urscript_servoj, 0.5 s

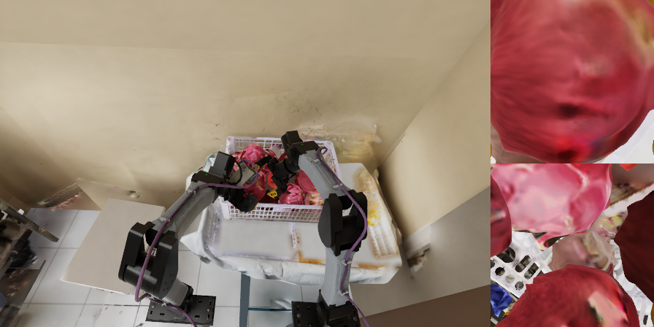R joints 15 119 106 -64 -37 59, 406 -15 158, 3 62 -78, -63 -60 -50, 93. L joints -19 89 68 -38 20 18, 345 54 157, 34 -48 -81, -69 -71 13, 93. Camera -93 40 885, 62 2 -78, 5 -100 2
servoj([0.2687, 2.0750, 1.8586, -1.1151, -0.6371, 1.0343]) # right
rq_move(0) # right
servoj([-0.3230, 1.5590, 1.1907, -0.6683, 0.3558, 0.3129]) # left
rq_move(0) # left

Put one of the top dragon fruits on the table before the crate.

servoj([0.2850, 2.0550, 1.8259, -1.0937, -0.6341, 1.0521]) # right
servoj([-0.3294, 1.5726, 1.2086, -0.6637, 0.3534, 0.3074]) # left
